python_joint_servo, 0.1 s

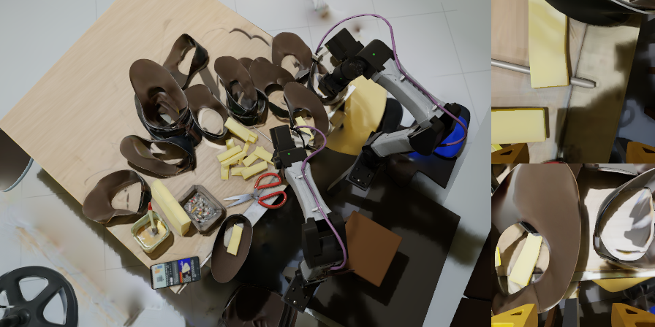R joints -16 75 79 -77 -1 -3, 252 -299 219, 29 -6 -95, -21 -98 -1, 37. L joints -45 102 75 -48 14 39, 240 -65 86, 0 -34 -94, -100 -6 2, 49. Camera 199 292 1251, 13 -22 -97, -86 -51 0
right.servo_j([-0.272, 1.308, 1.382, -1.346, -0.024, -0.060])
right.gripper.move(0.037)
left.servo_j([-0.783, 1.780, 1.305, -0.842, 0.247, 0.687])
left.gripper.move(0.049)

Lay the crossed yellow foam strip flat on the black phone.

left.servo_j([-0.823, 1.846, 1.354, -0.732, 0.256, 0.621])
